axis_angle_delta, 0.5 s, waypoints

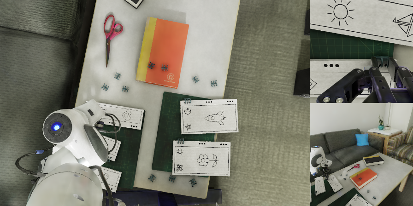R 479 305 27, 0 0 -100, 17 99 0, 22. Camera 506 109 965, 5 -5 -100, 0 -100 5

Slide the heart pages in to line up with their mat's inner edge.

position: -0.2 -0.8 0.0; rotation: -0.04 -0.16 0.99 0.5; gripper: 0.8
